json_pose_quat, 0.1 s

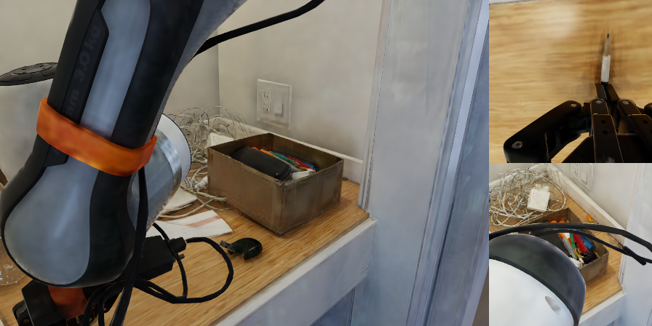R 562 235 19, 12 -2 -99, 14 99 0, 7. Camera 141 387 424, 62 -69 -39, -74 -67 0
{"arm": {"position": [0.562, 0.235, 0.019], "rotation": [0.060, 0.068, 0.996, -0.004], "gripper": 0.007}}

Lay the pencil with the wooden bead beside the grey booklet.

{"arm": {"position": [0.559, 0.234, 0.019], "rotation": [0.061, 0.068, 0.996, -0.005], "gripper": 0.000}}
